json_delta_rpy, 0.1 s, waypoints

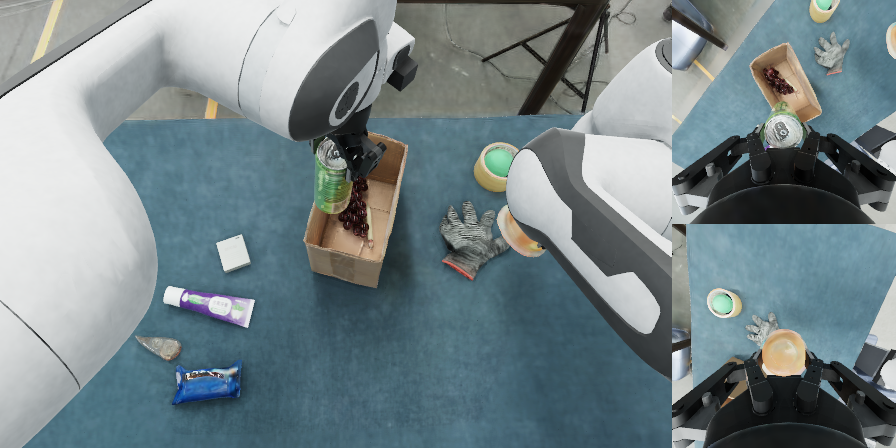R 541 -290 248, 0 0 -100, -96 -28 0, 60. L 584 11 322, -1 3 -100, -64 -77 -2, 55. Camera 255 -7 871, 39 2 -92, 6 -100 0

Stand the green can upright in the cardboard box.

{"right": {"position": {"x": -0.1, "y": -0.3, "z": -0.6}, "rotation": {"roll": -0.3, "pitch": -0.1, "yaw": -0.6}, "grip": 0.24}, "left": {"position": {"x": -29.4, "y": -10.0, "z": 6.8}, "rotation": {"roll": -1.7, "pitch": -0.3, "yaw": 1.9}, "grip": 0.18}}
